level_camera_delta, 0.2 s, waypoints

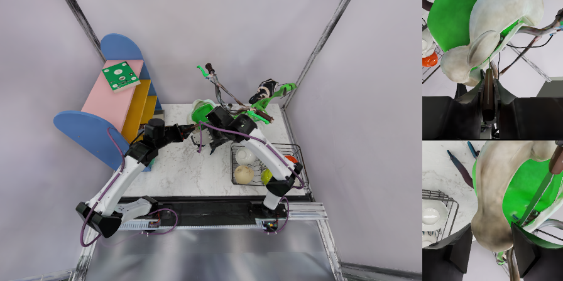R 33 635 440, -33 82 47, -38 -57 72, 56. L -94 610 441, 54 43 72, -23 -75 62, 13. Camera 960, 0 85 52, 100 0 0

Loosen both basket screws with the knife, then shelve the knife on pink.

R499500499500500500459 L497501501499499500487
